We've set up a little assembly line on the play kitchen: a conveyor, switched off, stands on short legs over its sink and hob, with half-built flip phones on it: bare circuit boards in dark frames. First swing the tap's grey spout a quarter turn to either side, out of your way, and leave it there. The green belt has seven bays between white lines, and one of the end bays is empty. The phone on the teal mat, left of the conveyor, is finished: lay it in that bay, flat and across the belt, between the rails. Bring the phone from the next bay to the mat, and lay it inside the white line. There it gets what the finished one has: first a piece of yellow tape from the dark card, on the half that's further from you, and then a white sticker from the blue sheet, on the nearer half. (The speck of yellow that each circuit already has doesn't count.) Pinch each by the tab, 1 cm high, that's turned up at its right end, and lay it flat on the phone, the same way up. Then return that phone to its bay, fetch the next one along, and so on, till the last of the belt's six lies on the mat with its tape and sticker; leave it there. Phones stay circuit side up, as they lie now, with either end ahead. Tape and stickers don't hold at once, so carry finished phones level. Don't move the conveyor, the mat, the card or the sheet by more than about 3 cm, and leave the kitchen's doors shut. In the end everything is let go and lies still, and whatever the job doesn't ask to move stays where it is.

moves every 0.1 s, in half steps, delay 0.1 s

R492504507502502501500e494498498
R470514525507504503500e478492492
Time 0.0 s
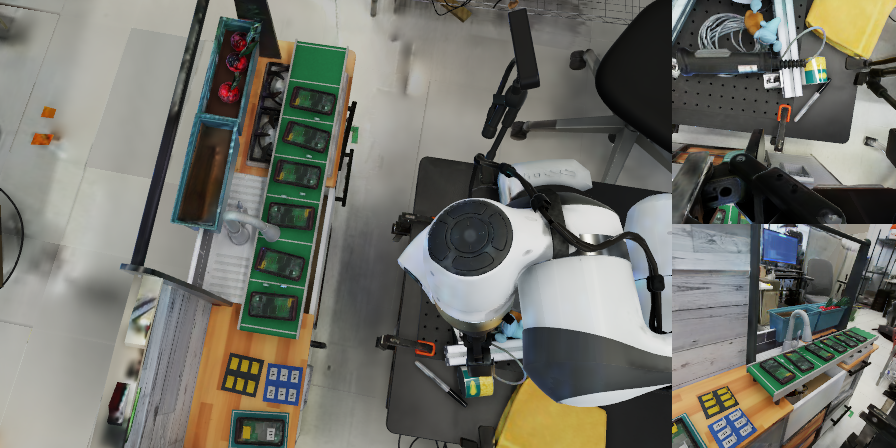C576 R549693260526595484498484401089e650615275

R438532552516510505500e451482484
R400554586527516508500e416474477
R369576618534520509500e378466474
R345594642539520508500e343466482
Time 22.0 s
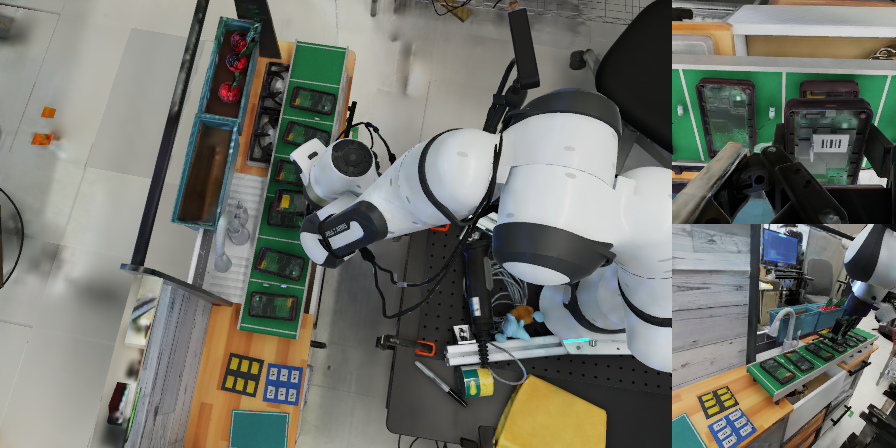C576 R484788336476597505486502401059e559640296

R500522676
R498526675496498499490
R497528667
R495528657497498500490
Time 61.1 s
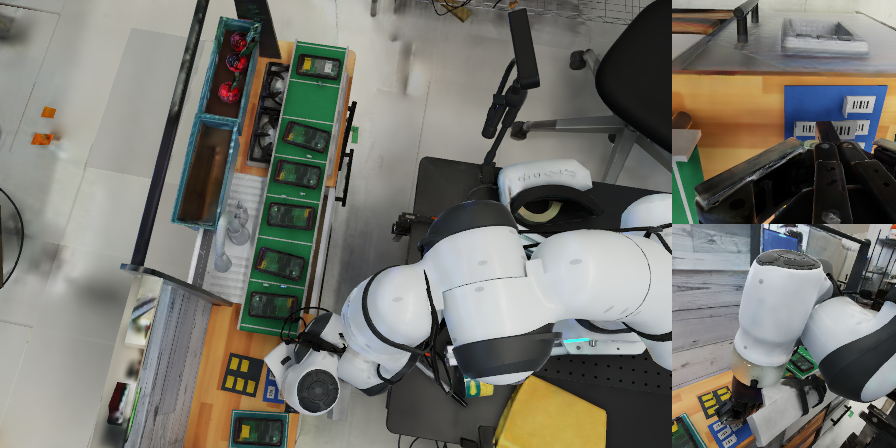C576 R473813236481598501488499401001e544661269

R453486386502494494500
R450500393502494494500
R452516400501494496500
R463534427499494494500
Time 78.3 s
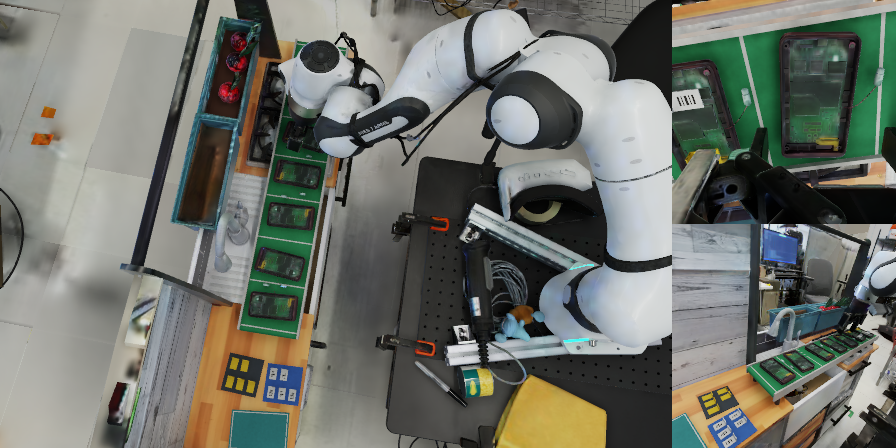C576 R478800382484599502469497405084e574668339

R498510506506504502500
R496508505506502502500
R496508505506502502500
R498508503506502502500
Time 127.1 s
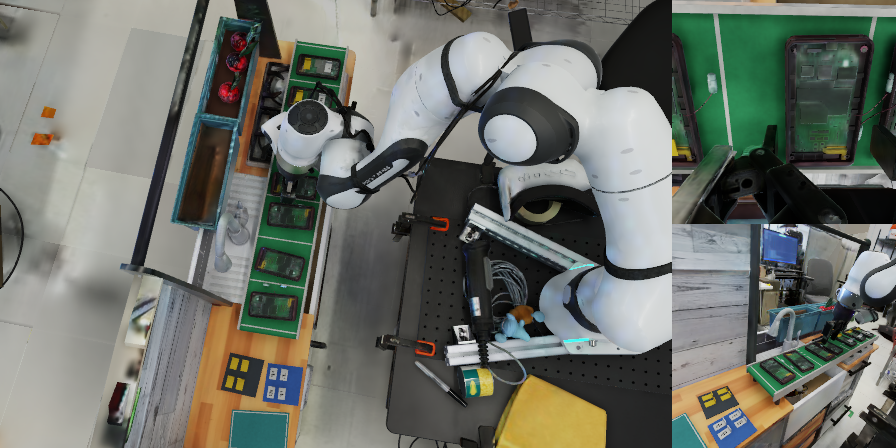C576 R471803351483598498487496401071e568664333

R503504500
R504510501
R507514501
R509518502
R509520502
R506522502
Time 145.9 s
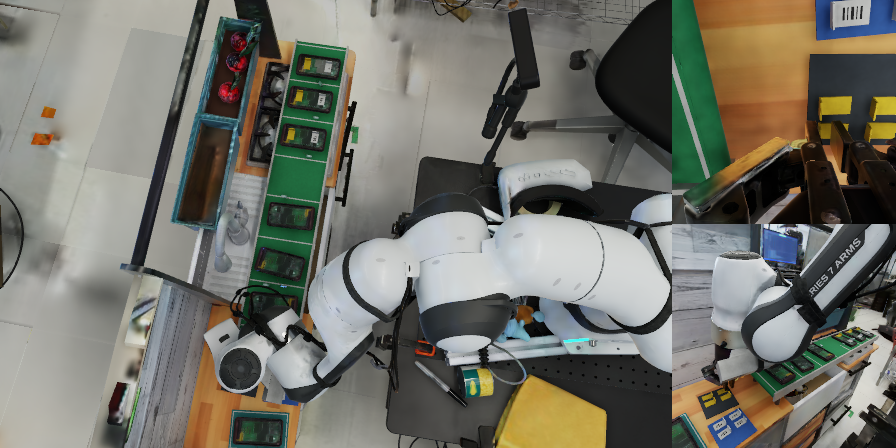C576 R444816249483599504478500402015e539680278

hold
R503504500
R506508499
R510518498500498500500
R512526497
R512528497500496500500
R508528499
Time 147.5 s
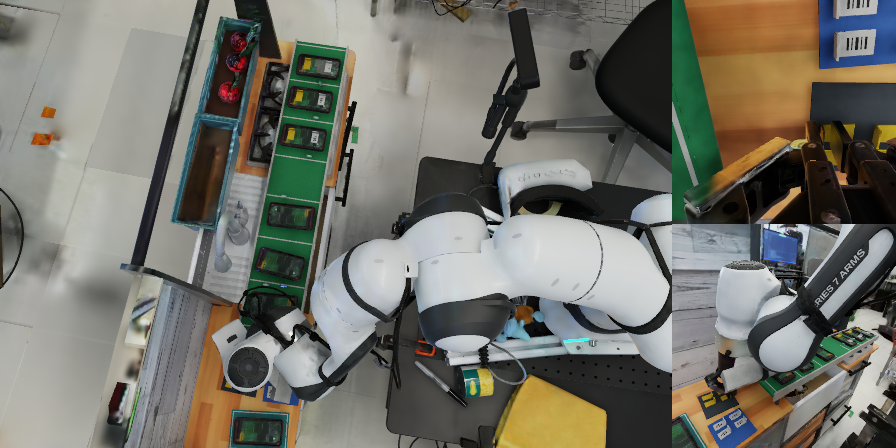C576 R448820249485599502479499402011e539680278

R488500498503500502493
R491498498502500501493
R494498498
R498494499
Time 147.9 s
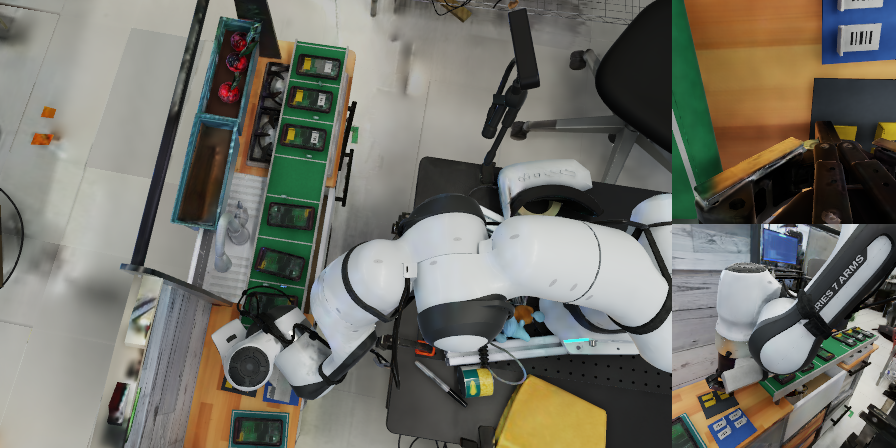C576 R446821249483599503480499402001e539681278

R504488501
R511474499
R517458498
R522446479501498498500
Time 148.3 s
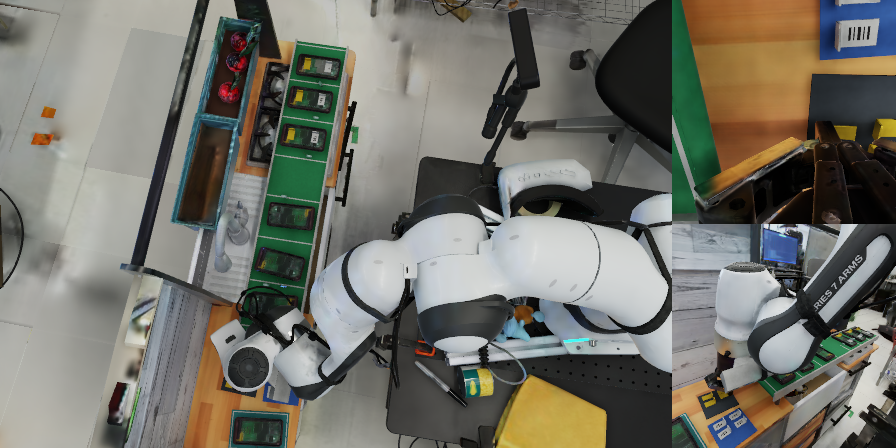C576 R446820248483598503481499402001e539681278

R528438461
R534444425501494496500
R536454398501492496500
R535466377502490494500
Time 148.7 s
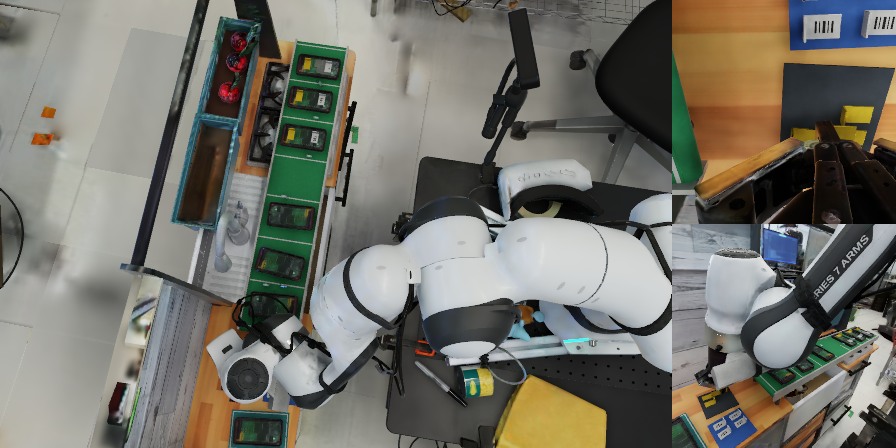C576 R445814241481598501484498401001e539678275

R531474369502490494500
R523482382504490495500
R513488398504492495500
R507504431
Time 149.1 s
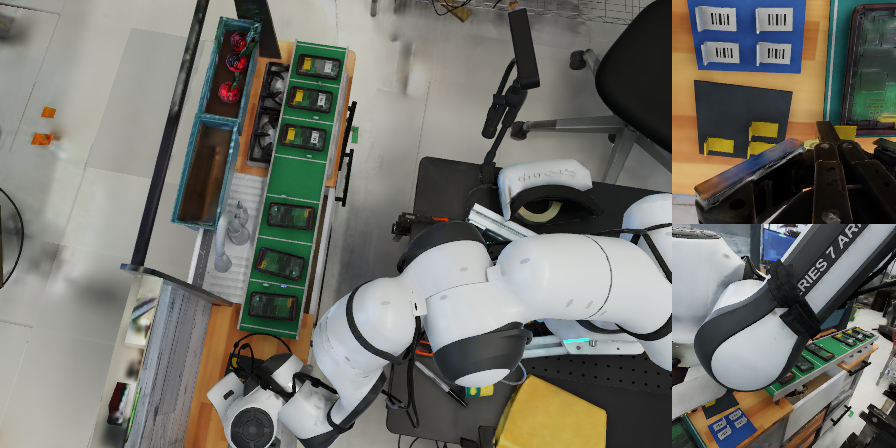C576 R448811221482598500493499400001e540677267

R504518457
R502528481
R501532496
R502526501
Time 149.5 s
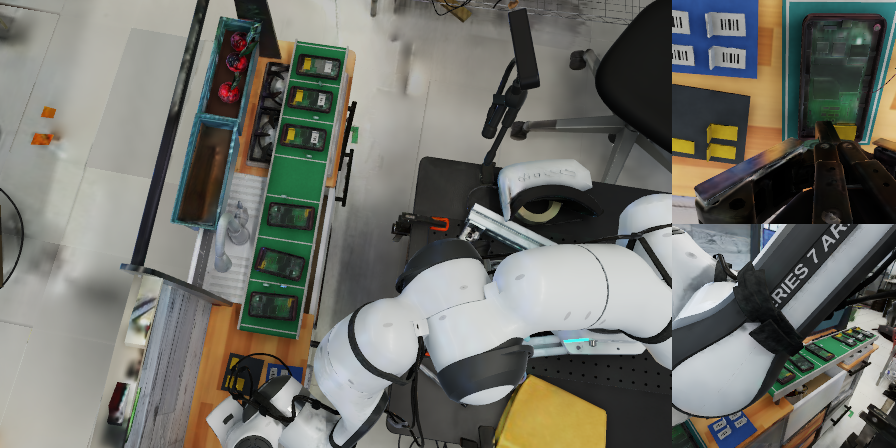C576 R449813213482598501495500400001e540680262

R502518501
R503508500
hold
hold
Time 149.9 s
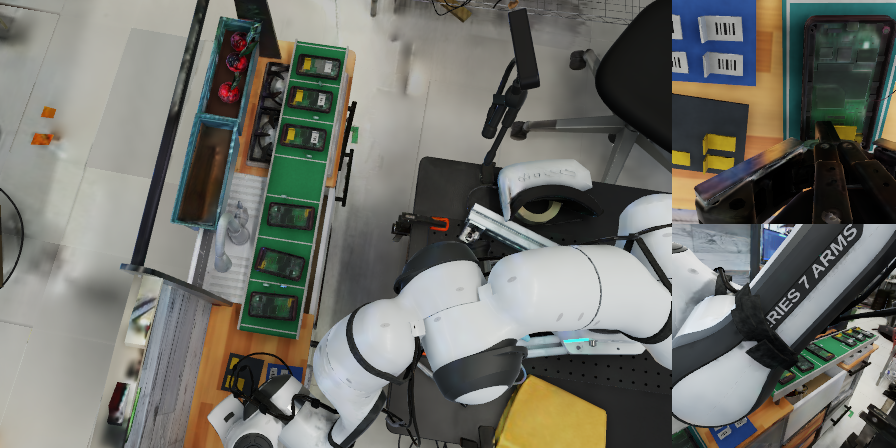C576 R449816213482598501494500400001e540683262

R504496498
R504498498
R506498499
R504498498
R504498498
hold
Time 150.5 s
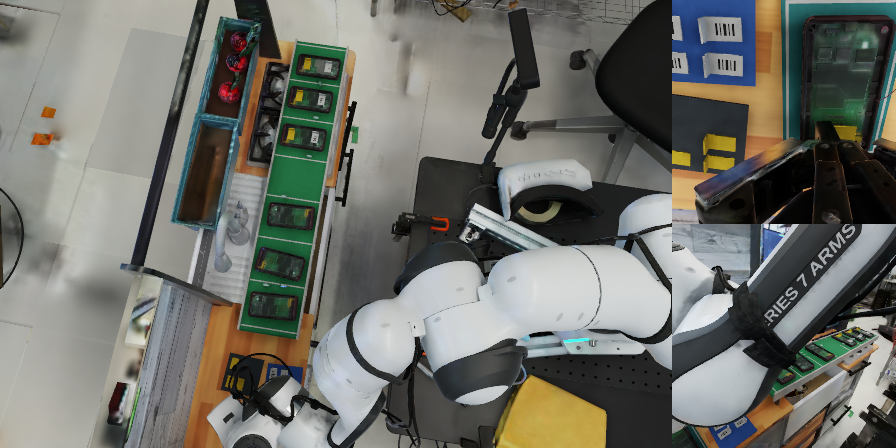C576 R449816213483599502494500400001e540683262

hold
hold
hold
R502500501498498499515
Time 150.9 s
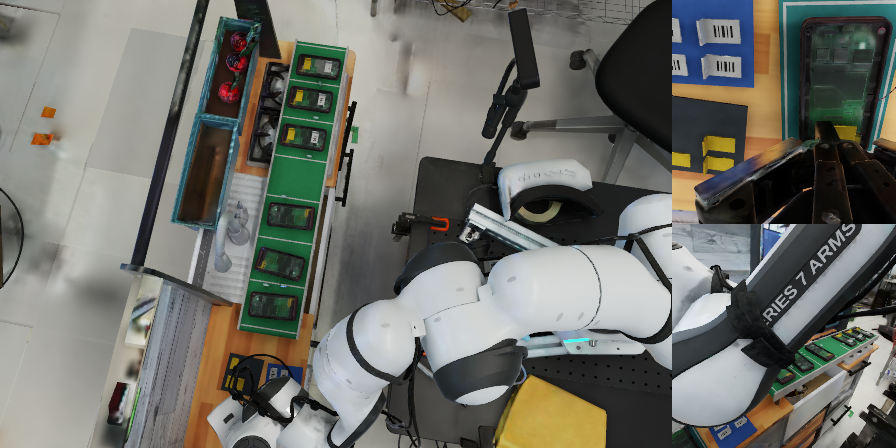C576 R449816213483599502493501400001e540683262

R502500501498498499515
R502500501500498500513
hold
R502496501
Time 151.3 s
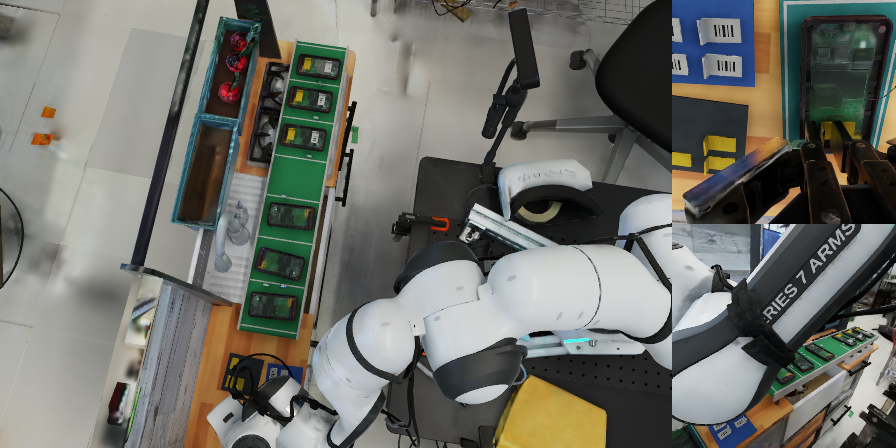C576 R449816213483599501493500400015e540683262

R503494500
R502484501
R503474502
R512468517500500500500
R521462535
R543468568500504500500
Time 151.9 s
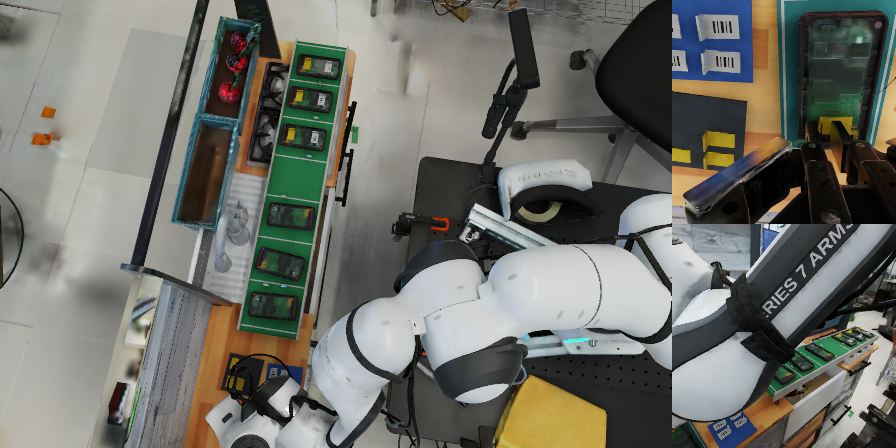C576 R448814213483599501492500400015e540682263

R562474593
R578482614500506500500
R585488627502508501500
R583494617502508501500
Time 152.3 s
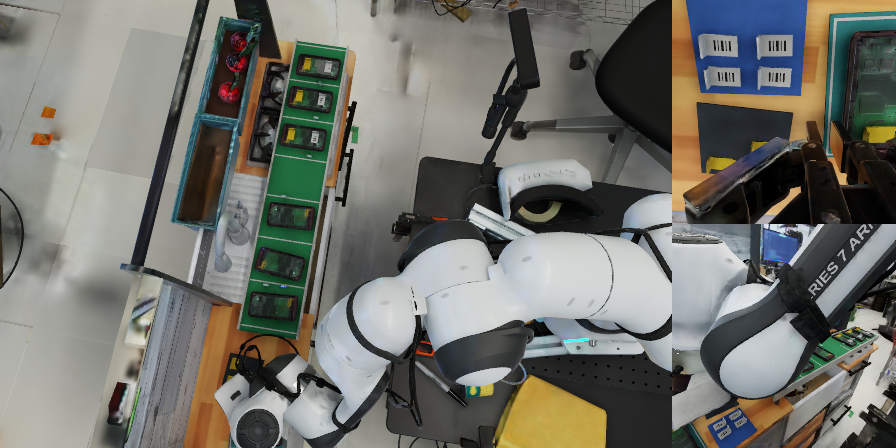C576 R454814225484599501490499400015e540675269

R577498602500506503500
R564500577
R552502557
R537498537
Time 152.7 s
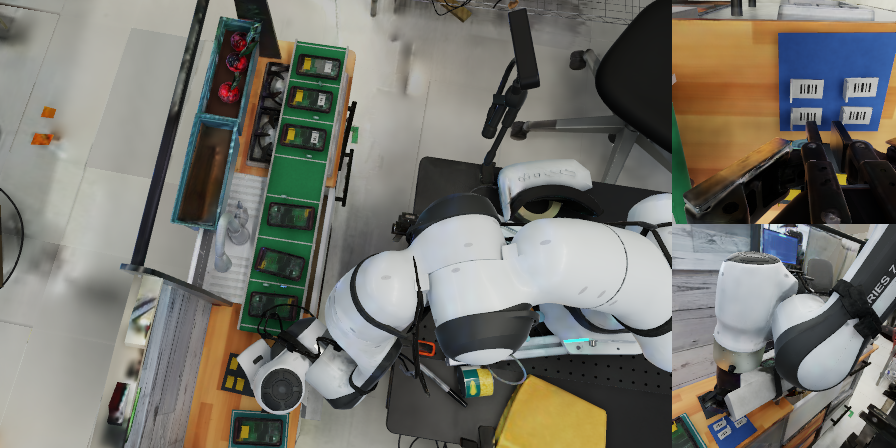C576 R463816239485599501487499401015e541669275

R526494526
R516486518
R512484514
R510482513
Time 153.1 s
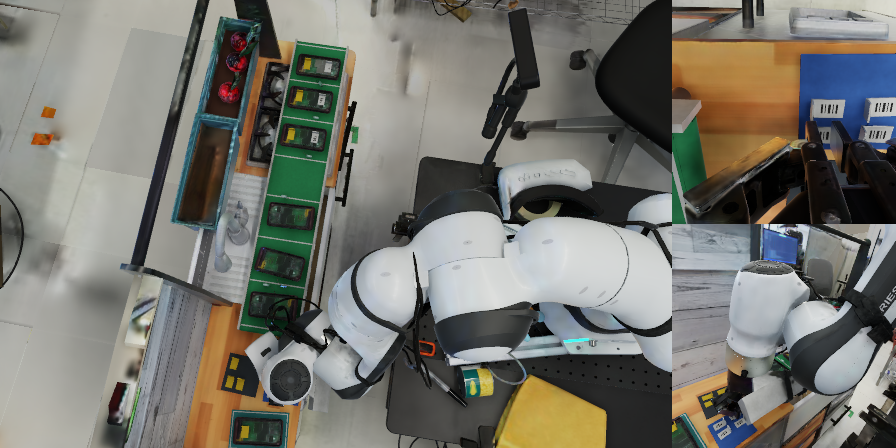C576 R465818242485599501487499401015e541669276

R510482513
R510482513
R510482513
R508484512
R507486508
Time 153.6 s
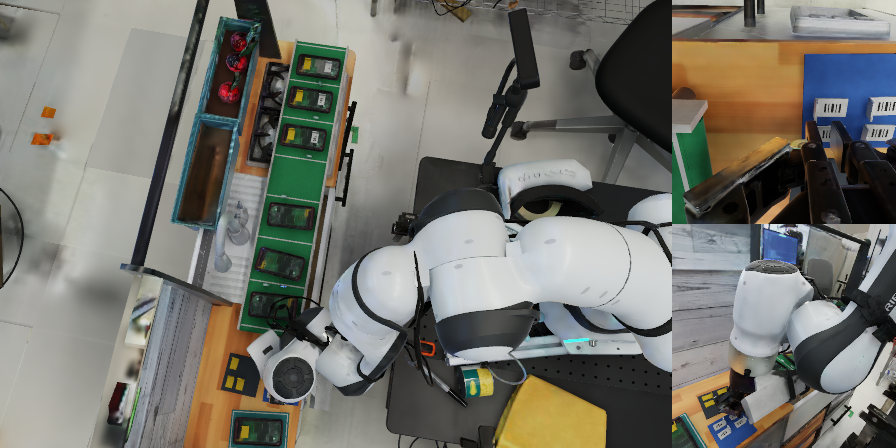C576 R466817243484599501487499401015e541668276

R504492501
R501498498
R498502496
R498504496
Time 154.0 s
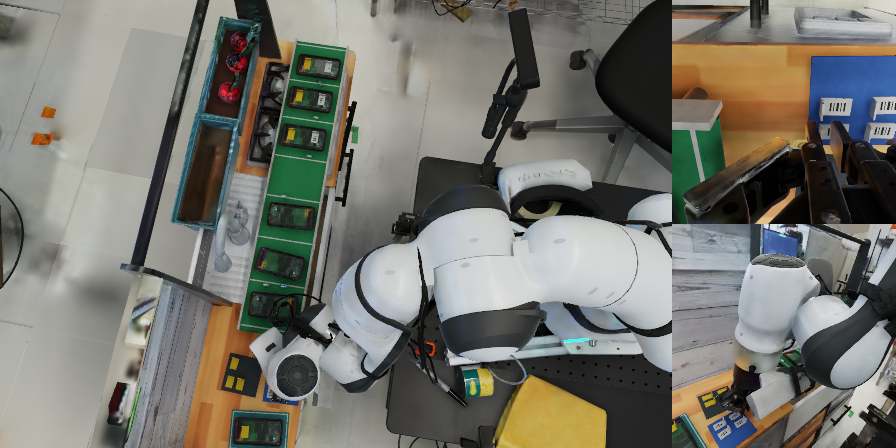C576 R467815244483599501487499401015e542665276

R497504498
R496504499
R494504501
R494504501
R496504499
R496504499
R496504499
R496504499
R496504499
R496504499
R496504499
R498504499
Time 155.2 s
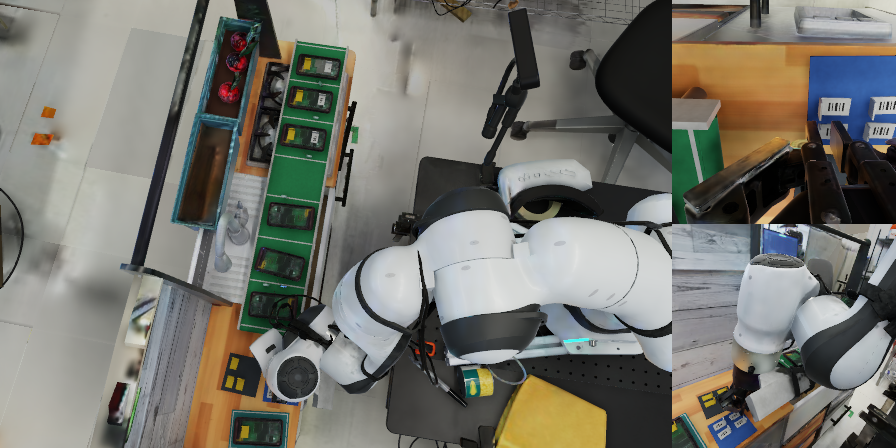C576 R467815244483599502487500401015e542665275

R498506499
R498504499
hold
hold
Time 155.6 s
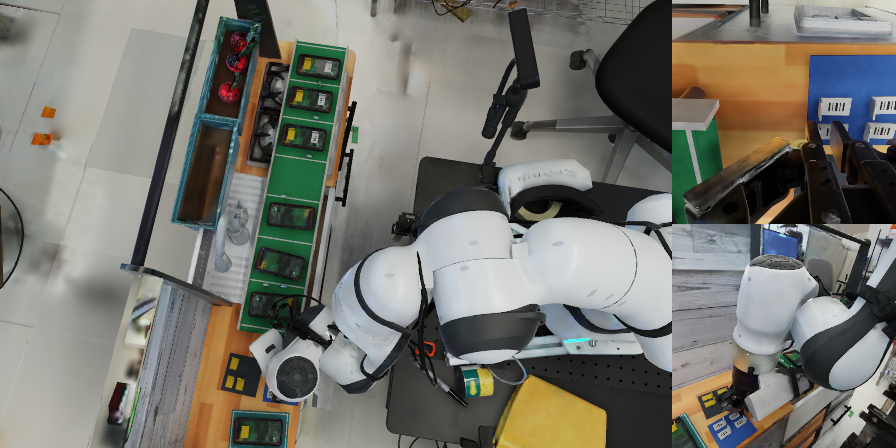C576 R467816244483599502487499401015e542666275

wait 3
R504504498501502498500
R507508498
R512518497501504498500
R517528498500506500500
R515528497502506501500
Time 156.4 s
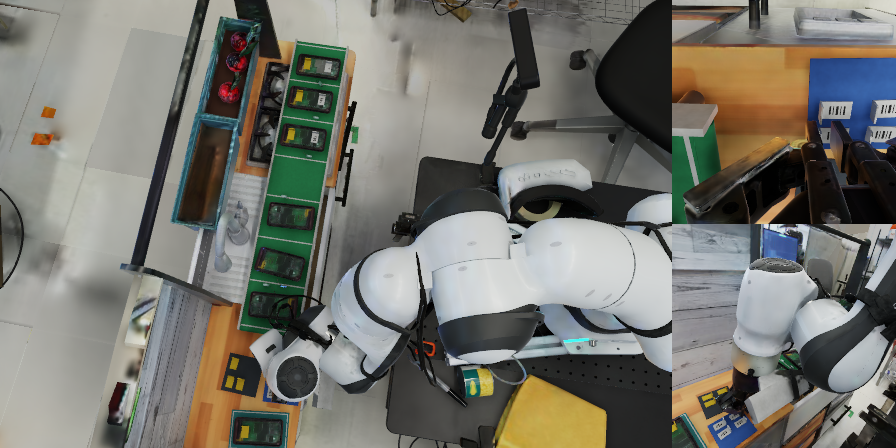C576 R467817244484599502486499401015e542667275

R511524499
R506514499
R500504500
R496500502
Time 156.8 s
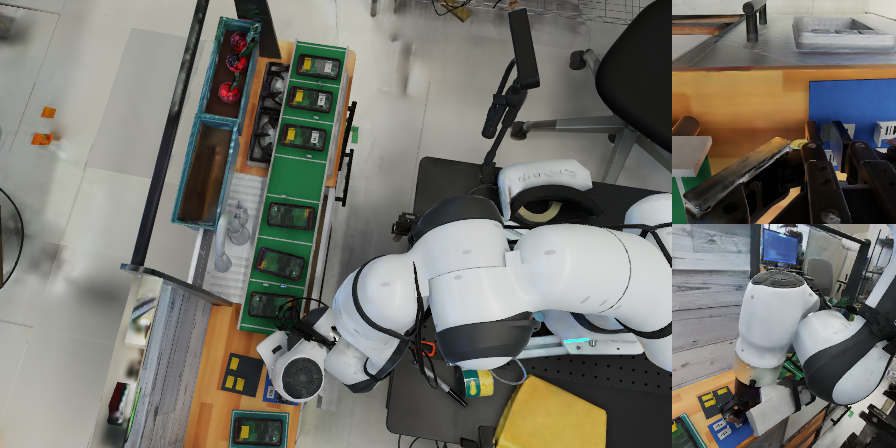C576 R470821243484599502484499401015e541669273

R496498502
R498498503
R498498503
R499498502502502501492
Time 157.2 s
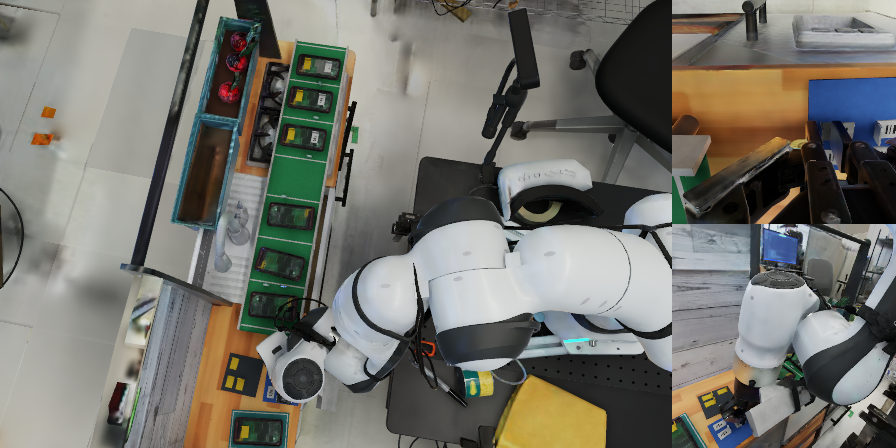C576 R469821243484599502484499401015e541669273

R499498502502502501492
R500496500500500500486
R500496500500500500493
R499496502500500500494
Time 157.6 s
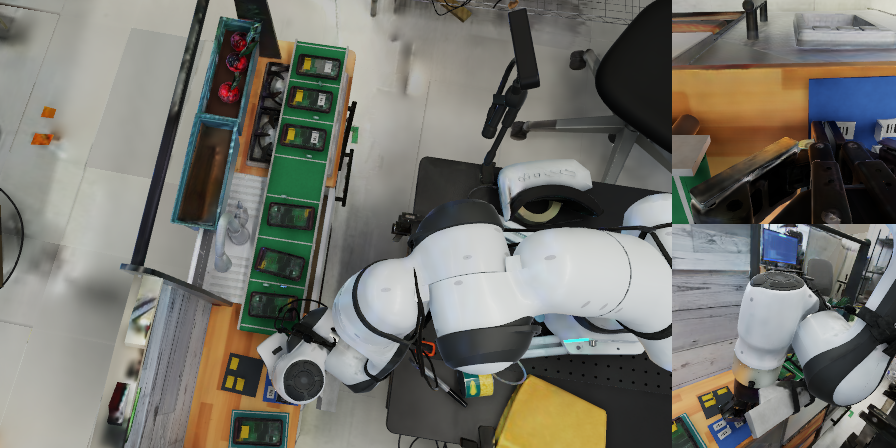C576 R469821243483599503483500401004e541669272

hold
R503492502
R506486502
R510470503
R514456501
R516444487
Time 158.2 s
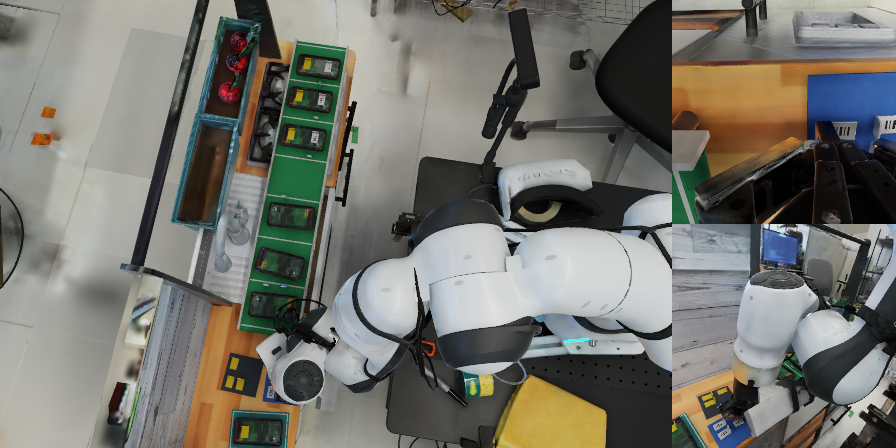C576 R468820243482598503484500401001e541668272

R519440469500498497500
R511448435501494496500
R504460408502492494500
R493472390502490494500
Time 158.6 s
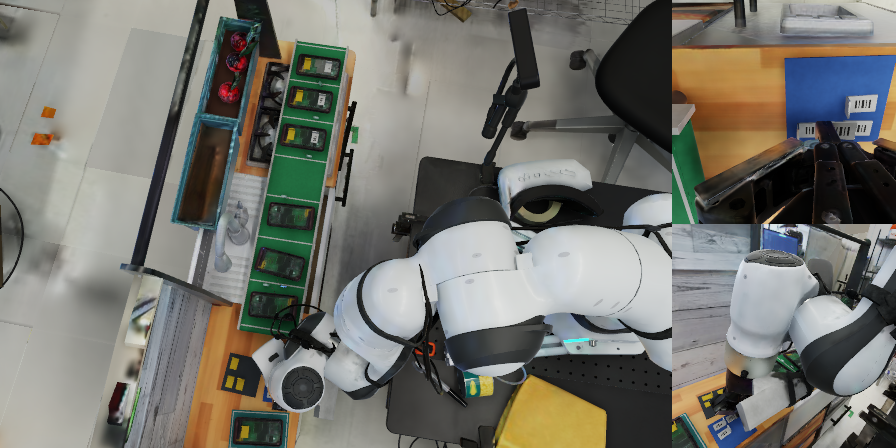C576 R467813237481598501486498401001e543664271

R479482378504490495500
R475494388502492494500
R473510399502492494500
R481528428501494493500
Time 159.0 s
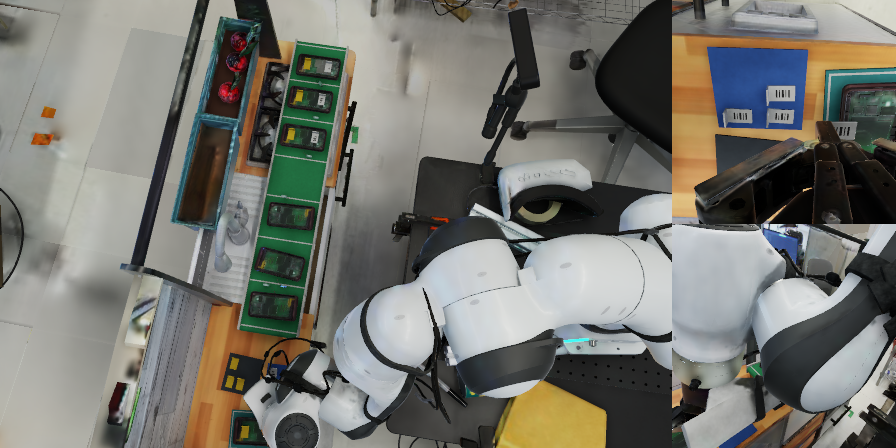C576 R464809220480598502491500400001e543664265

R485540455498496493500
R492544478498498493500
R496544492498498493500
R499534494498498493500
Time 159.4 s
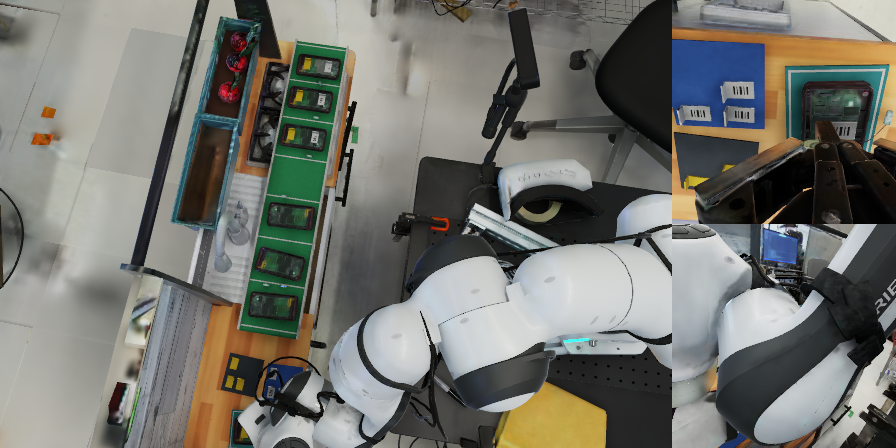C576 R462812213480598502492500400001e542670261

R499524494498498493500
R499516494499498494500
R499510494499498494500
R501508496499498494500
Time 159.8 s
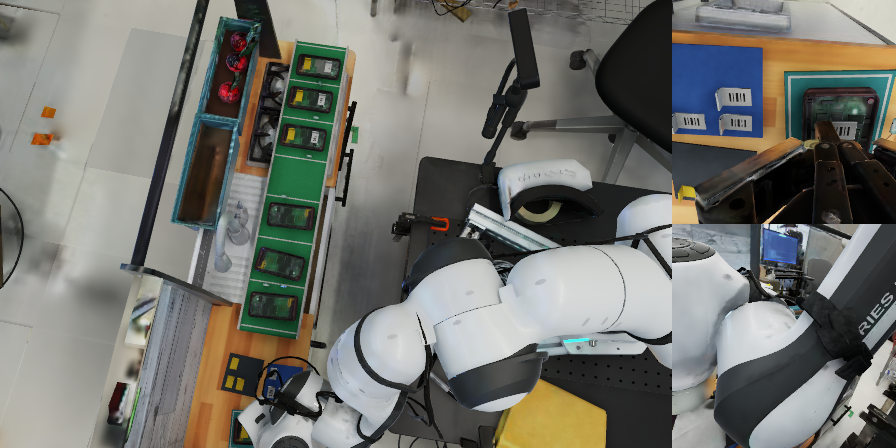C576 R462815213481598502492500400001e542673261

R502508494499498494500
R504508495499498494500
R504508495499498494500
R504506495
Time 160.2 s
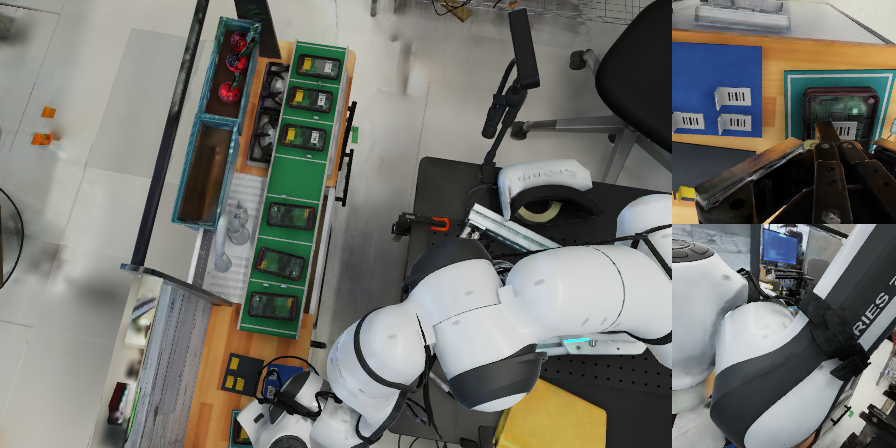C576 R462815213481598501493500400001e541673261

R501502496
hold
hold
hold
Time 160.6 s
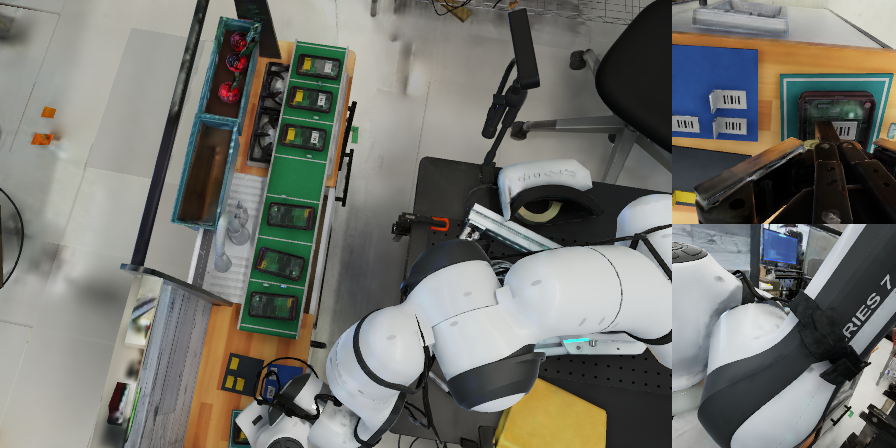C576 R462816212483599501494500400001e541674261

hold
hold
hold
hold
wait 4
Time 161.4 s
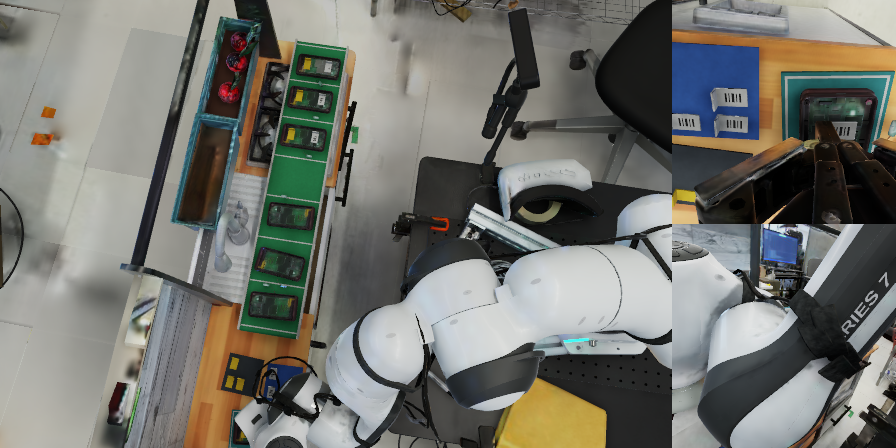C576 R462816212483599501493500400001e541674261

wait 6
R504500501500500500515
R502500501500500500515
R502500501500500500513
hold
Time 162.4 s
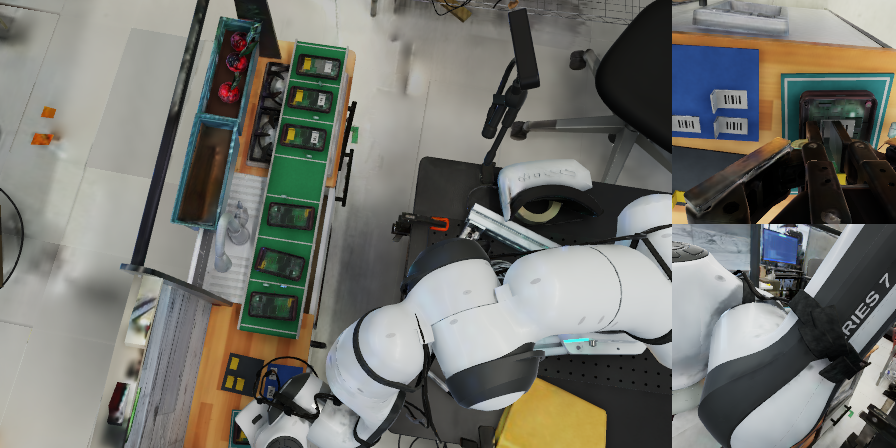C576 R462816212483599501493500400015e541674261

R502494501
R502490501
R497480500500500500506
R494470501500500500506
R474466497500500500538
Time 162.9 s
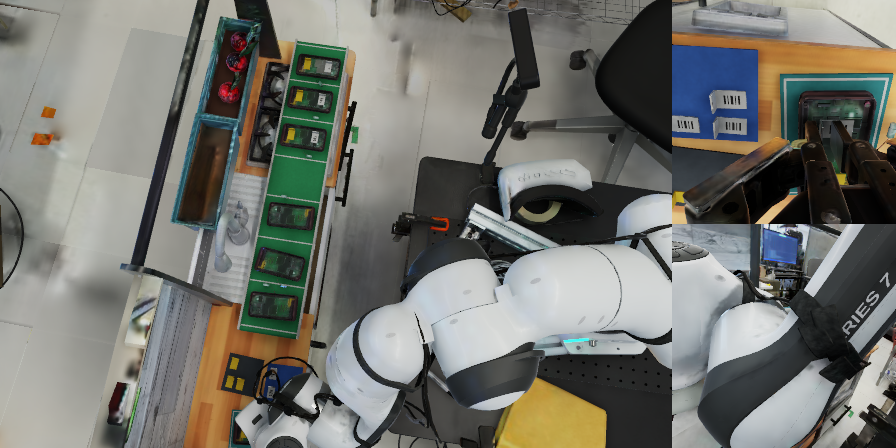C576 R462816212483599501493500400018e541674261

R454464497500500500533
R437478493502500501540
R426492490502500501540
R439510487502502501540
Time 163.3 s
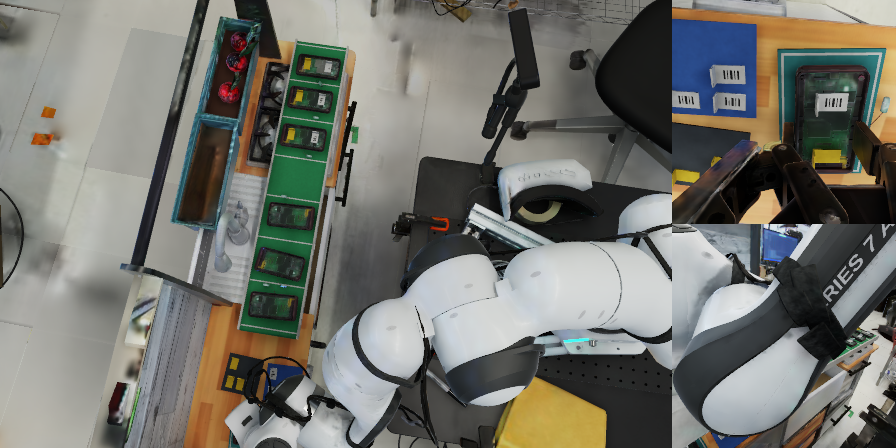C576 R457811212483599501494500400054e541674262

R454524487499502502527
R469526488499502502515
R479522491
R482512491
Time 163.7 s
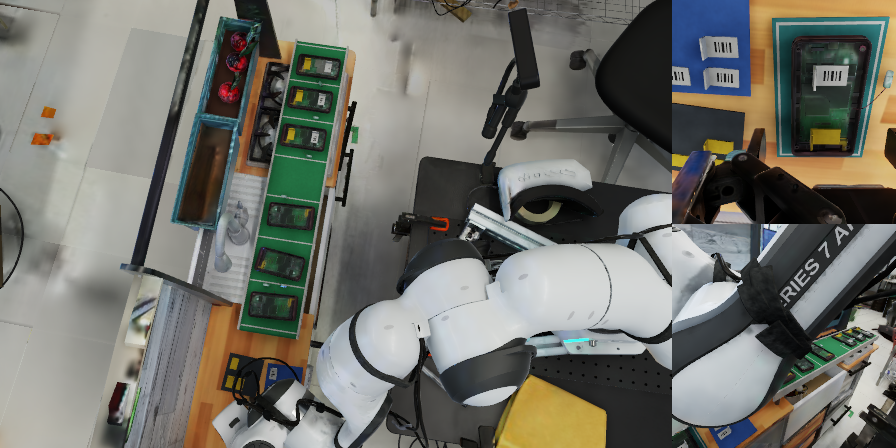C576 R452813211484599501493500400087e540678262

R483504492
R485500490
R486500492
R489502491
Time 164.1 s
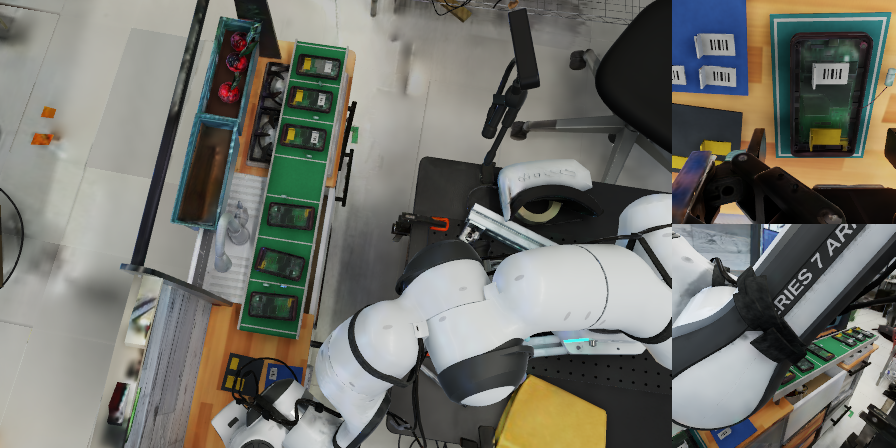C576 R451814211483599501493500400087e540680262

R492504494
R497504495
hold
hold
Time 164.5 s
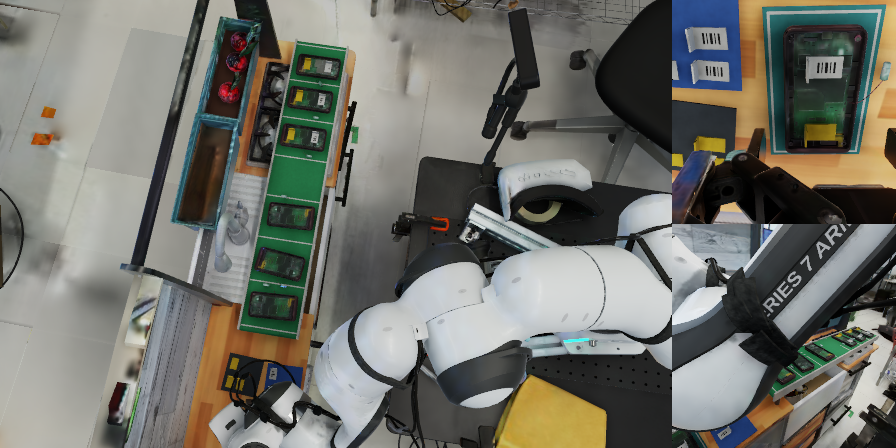C576 R450814210483599501493500400087e540681261

R499498504
R499498504
R501498506
R501498506
R501498506
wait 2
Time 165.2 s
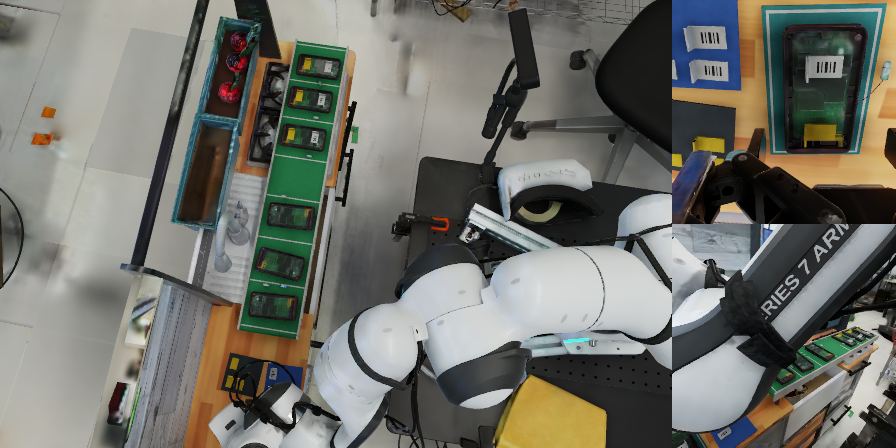C576 R450814210483599501493500400087e540681261

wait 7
R504502498
R506506499
R514518498
R520528498
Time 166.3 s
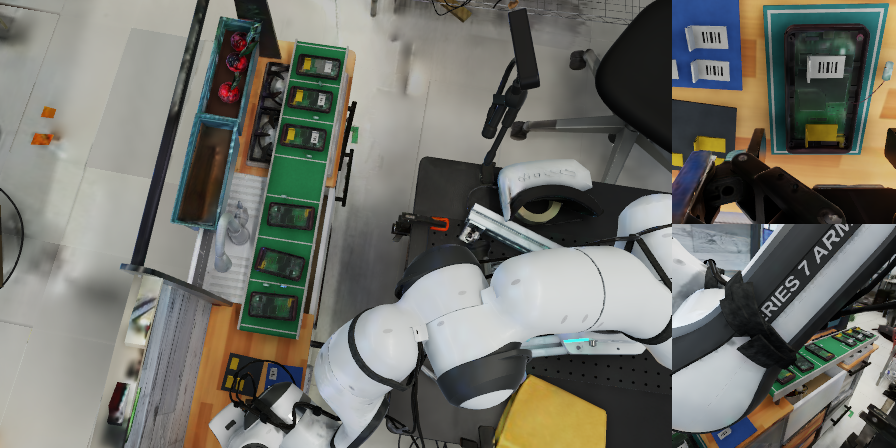C576 R450814210483599502493500400087e540681260

R525538497
R527542496
R521540493496502502500
R515534494
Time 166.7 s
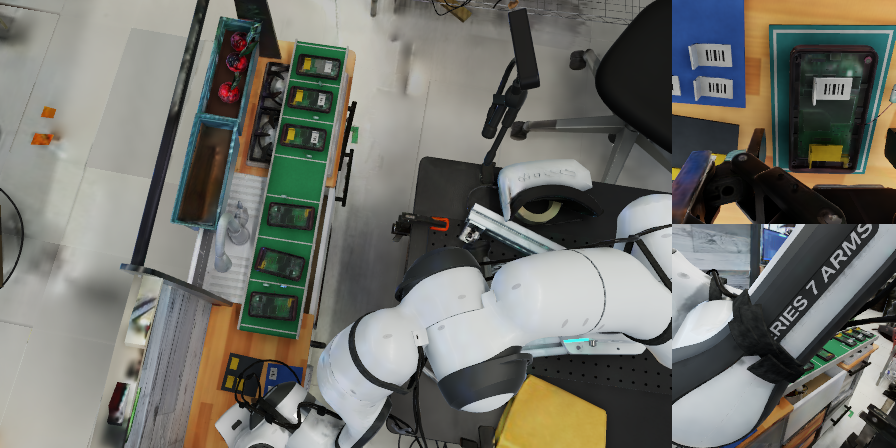C576 R453818211484599503495502400087e540682260

R508526493
R503518493
R501512493496502502493
R501512493496502502493
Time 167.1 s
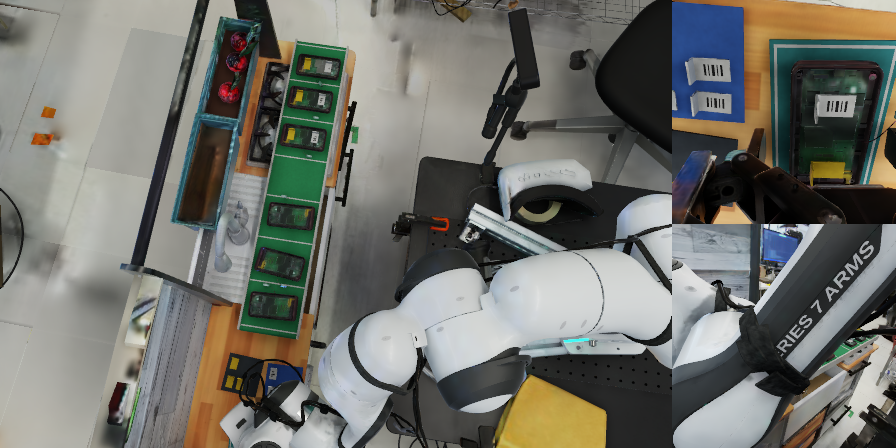C576 R455820211484599502495501400087e540683259

R501510493496502502487
R501510493498504503494
R499508494499502502487
R498504499499500502493
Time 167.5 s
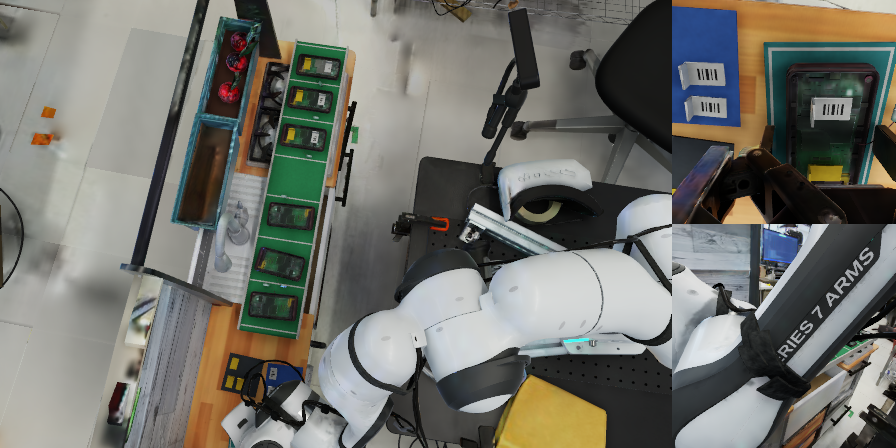C576 R455821210484599501494500400073e540683259

R496500499499500502487
R496498499500500500494
R496498502500500500487
R496498502500500500493
